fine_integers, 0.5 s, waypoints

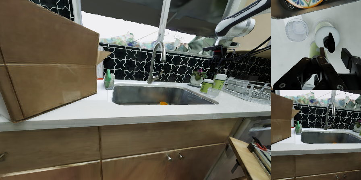R 519 326 201, 0 -1 -100, 86 50 0, 36. Camera -431 472 212, 81 49 -33, 55 -83 10
51877,32566,20050,15620,27199,-56,3635

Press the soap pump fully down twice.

51792,32616,18782,15599,27189,17,0
